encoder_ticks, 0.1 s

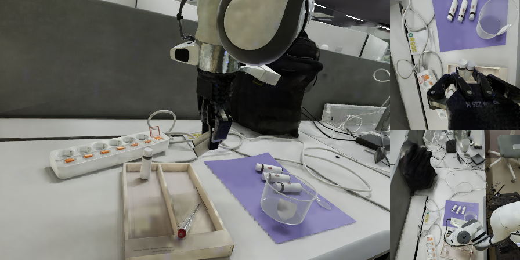R joints 15 12 -8 -142 -29 158 -48, 496 35 141, 14 -22 -97, -97 14 -17, 45. Camera 78 330 350, 80 -48 -36, -45 -88 18
2214,2182,1954,432,1713,3850,1500,45

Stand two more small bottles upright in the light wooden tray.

2336,2223,1946,523,1566,3661,1669,5
